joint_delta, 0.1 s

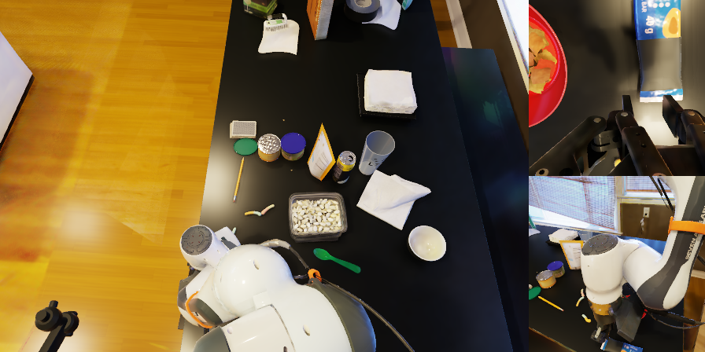R joints 24 29 16 -135 -28 163 53, 367 344 55, 3 1 -100, -19 98 1, 33. Camera 183 132 1138, 44 13 -89, 29 -96 0

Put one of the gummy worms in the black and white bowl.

R465524518573553432474499
